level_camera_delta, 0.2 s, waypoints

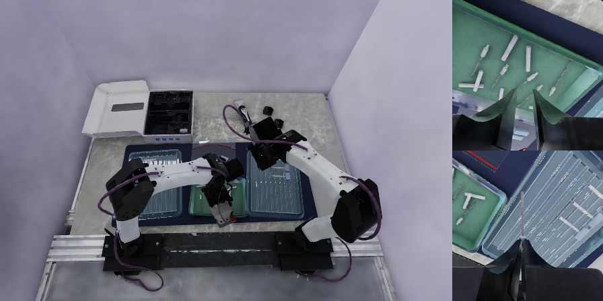R 145 820 432, -22 91 34, 85 0 53, 4. L -16 899 331, 9 98 -19, -92 1 -38, 20. Camera 965, 2 86 52, 100 -3 0

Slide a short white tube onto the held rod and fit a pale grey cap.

R499500500500501499496 L499532486499499502501
